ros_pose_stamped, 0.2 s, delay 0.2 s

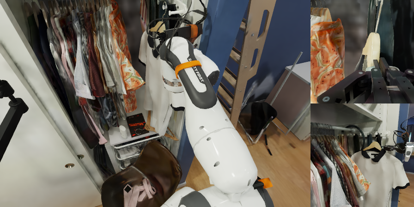R 606 84 769, 88 48 0, 48 -88 4, 9. Camera -144 52 1111, 69 7 -72, 11 -99 0
pose: {position: {x: 0.6058, y: 0.0843, z: 0.7687}, orientation: {x: -0.681, y: -0.188, z: -0.689, w: 0.163}}
gripper: {position: 0.0089}

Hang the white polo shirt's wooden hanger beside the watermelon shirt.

pose: {position: {x: 0.6058, y: 0.1487, z: 0.8041}, orientation: {x: -0.677, y: -0.189, z: -0.697, w: 0.141}}
gripper: {position: 0.0000}
